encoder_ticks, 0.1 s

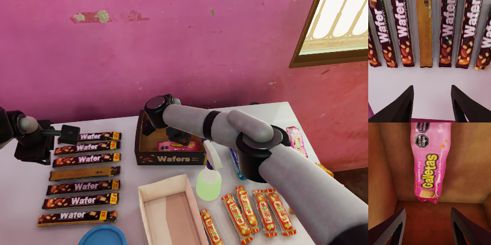R joints -73 -11 -80 -43 -11 52 -80, 534 -9 79, -1 -30 -95, 100 -5 1, 52. L joints -92 59 -96 -74 15 0 -61, 456 372 164, 9 0 -100, -100 4 -9, 43. Camera 11 62 778, 64 -8 -77, -13 -99 0
1220,1918,1138,1556,1926,2641,1135,52,1006,2715,955,1202,2223,2048,1349,43

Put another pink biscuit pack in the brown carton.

1144,1953,1140,1517,1947,2607,1085,52,1006,2715,955,1202,2223,2048,1349,43
